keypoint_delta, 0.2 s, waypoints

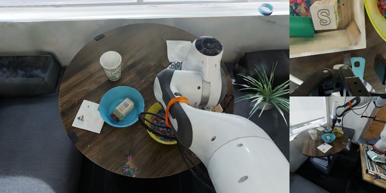R 144 737 386, -3 99 11, -99 -2 -15, 36. Camera 796, 0 89 46, 100 0 0

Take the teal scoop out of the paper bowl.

R499513512509500500500502500
